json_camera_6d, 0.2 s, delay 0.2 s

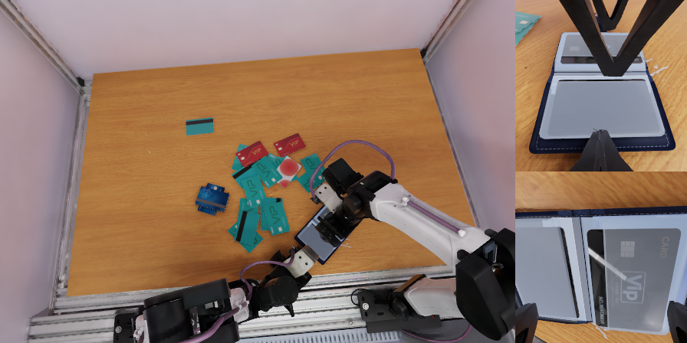R 205 144 824, -9 46 88, 72 -58 37, 88. L 129 210 824, 66 -45 61, 70 66 -27, 0. Camera 864, -2 -34 -94
{"right": {"position": [0.205, 0.144, 0.824], "rotation": [-0.686, -0.671, 0.281, 0.722, -0.583, 0.372], "gripper": 0.088}, "left": {"position": [0.129, 0.210, 0.824], "rotation": [0.282, -0.601, -0.748, 0.698, 0.664, -0.270], "gripper": 0.000}}

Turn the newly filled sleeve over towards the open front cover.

{"right": {"position": [0.209, 0.130, 0.827], "rotation": [-0.700, -0.661, 0.270, 0.714, -0.639, 0.287], "gripper": 0.088}, "left": {"position": [0.125, 0.217, 0.834], "rotation": [0.313, -0.605, -0.732, 0.697, 0.670, -0.255], "gripper": 0.000}}
